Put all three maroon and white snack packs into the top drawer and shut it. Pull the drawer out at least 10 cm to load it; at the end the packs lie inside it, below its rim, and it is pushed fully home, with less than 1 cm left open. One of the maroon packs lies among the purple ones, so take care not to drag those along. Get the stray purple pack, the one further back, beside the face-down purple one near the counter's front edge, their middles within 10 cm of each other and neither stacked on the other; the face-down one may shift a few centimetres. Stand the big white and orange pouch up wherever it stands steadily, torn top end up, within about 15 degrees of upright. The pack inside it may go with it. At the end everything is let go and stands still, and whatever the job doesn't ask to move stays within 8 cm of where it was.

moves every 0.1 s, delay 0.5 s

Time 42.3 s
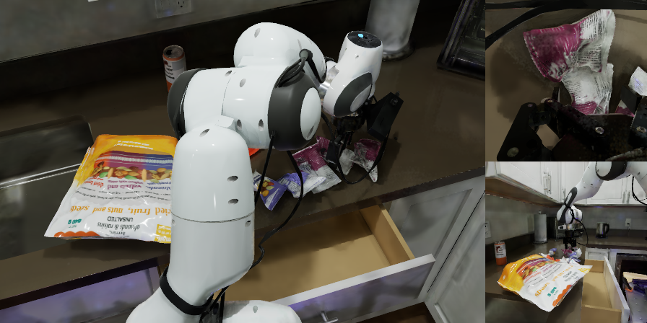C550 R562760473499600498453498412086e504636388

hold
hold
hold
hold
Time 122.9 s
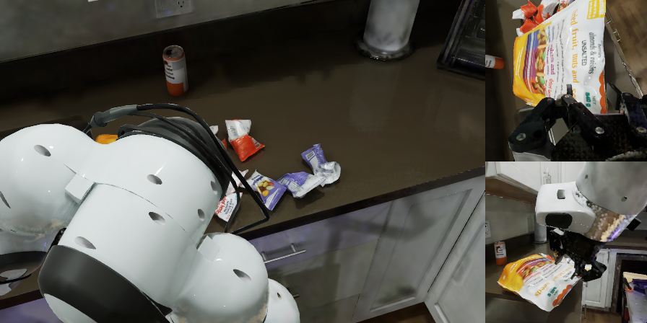C550 R421725404543573553499559419052e481609323

R512526496524502500500
R511526496521502500500
R510524496518501500500
R506518497512501500500
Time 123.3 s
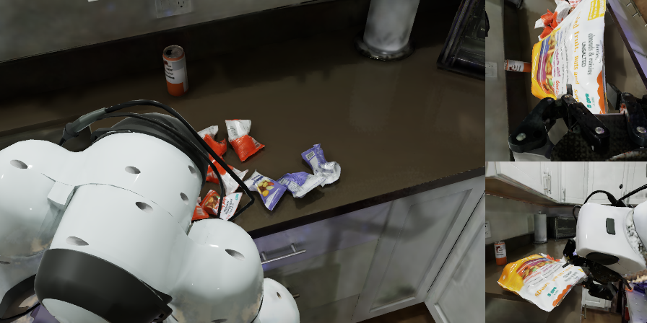C550 R422727401544555571500579439052e476610326

R505514498510502500500e474520535
R506510500510502500500e476520529
R506509500511502499500
R507511498511501499500
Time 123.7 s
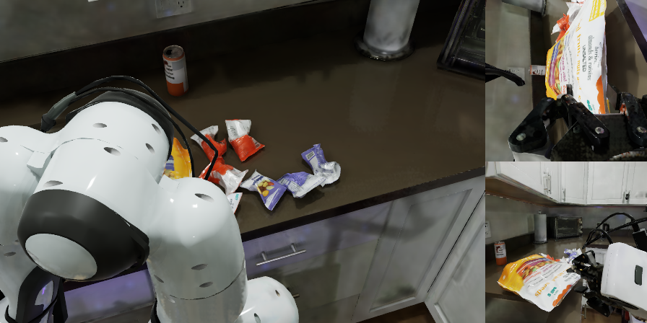C550 R424733401544535582500592461052e468614340

R507512497512501499500
R507510497509501498500
R506507497506501498500
R505504498504501498500
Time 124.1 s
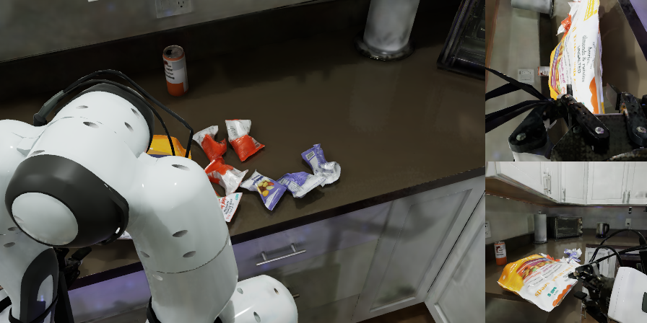C550 R425736401544527586499596471052e460619350

R505500499503501499500
R505498500
R505497500
R505498499
